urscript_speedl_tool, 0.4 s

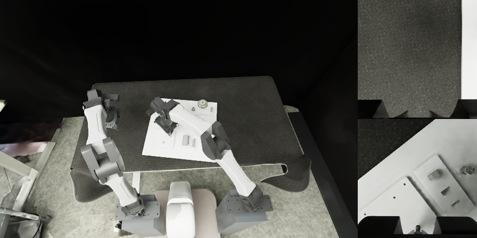R -72 952 528, -19 97 18, 70 0 72, 9. L -343 858 507, 4 93 37, 100 0 -9, 33. Camera 996, -2 84 55, 100 3 0

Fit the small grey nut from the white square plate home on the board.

speedl(in_tool([0.002, 0.001, 0.005, 0.01, 0.01, -0.01]), a=5) # right
rq_move(255) # right
speedl(in_tool([0.000, 0.000, 0.000, 0.00, 0.00, 0.00]), a=5) # left
rq_move(140) # left
